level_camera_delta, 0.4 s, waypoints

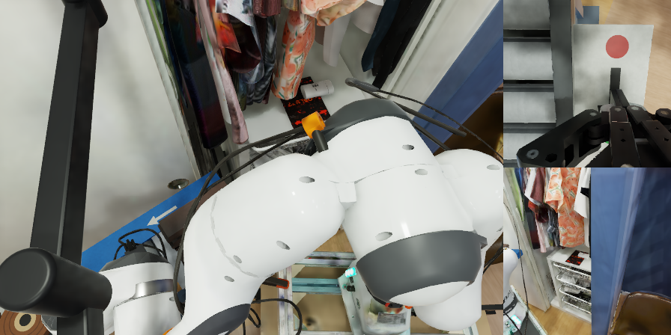R -252 830 44, 0 100 0, 59 0 -81, 0. Camera 968, 0 89 45, 100 0 0

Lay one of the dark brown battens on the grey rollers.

R533400524500500501544
